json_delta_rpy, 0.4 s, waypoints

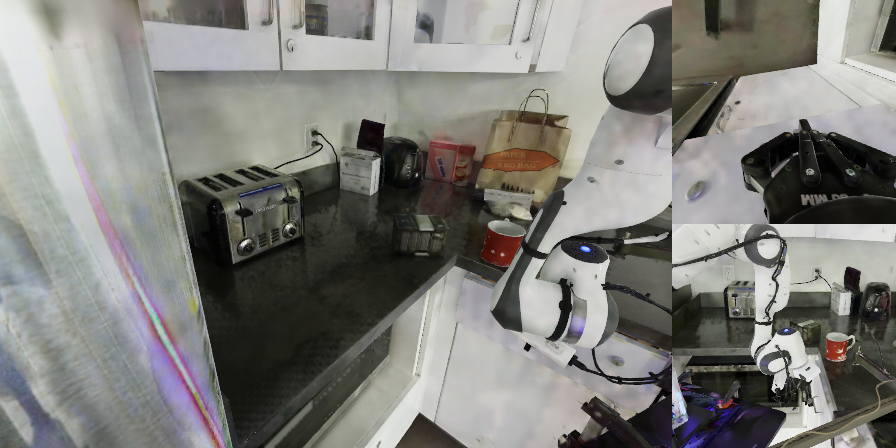R 430 -303 -136, 19 -22 -96, 95 29 13, 0. Camera 82 364 478, 82 -35 -45, -39 -92 1

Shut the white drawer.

{"arm": {"position": {"x": 15.9, "y": -34.0, "z": -3.4}, "rotation": {"roll": -3.3, "pitch": -1.9, "yaw": 1.5}}}
